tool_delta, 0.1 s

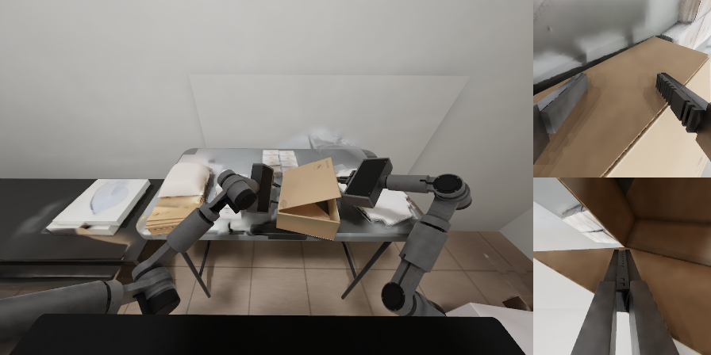R 229 426 496, -56 51 66, -59 32 -74, 0. L 44 522 515, 47 71 53, 13 -64 75, 59. Base. Head 0 40. Camera 590, 0 64 76, 100 0 0

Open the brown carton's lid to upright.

R497500501500498502500 L503500501500500500499 B500500500 E500500
